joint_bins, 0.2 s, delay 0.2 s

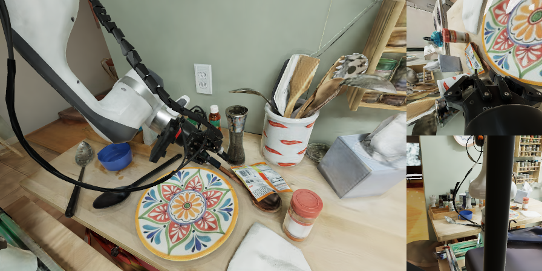R joints -27 16 6 -136 -99 135 54, 464 -319 68, 12 -80 -59, -10 58 -81, 40. Camera 108 -494 449, 68 43 -59, 48 -87 -8

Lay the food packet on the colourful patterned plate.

128 128 128 128 128 128 128 115
